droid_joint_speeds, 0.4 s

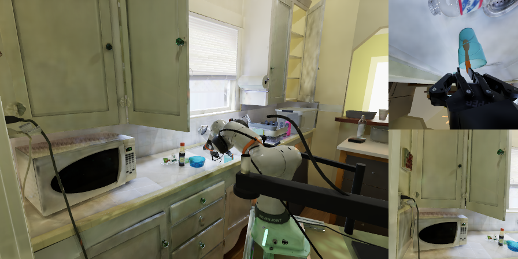R joints -39 73 -36 -53 -17 129 95, 329 -780 -17, -49 -56 -67, 74 -68 3, 32. Camera 8 795 549, 37 -90 -21, -93 -38 0

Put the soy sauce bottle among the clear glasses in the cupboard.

[0.28, -0.63, 0.00, -0.77, -0.19, 0.27, -0.37, 0.64]
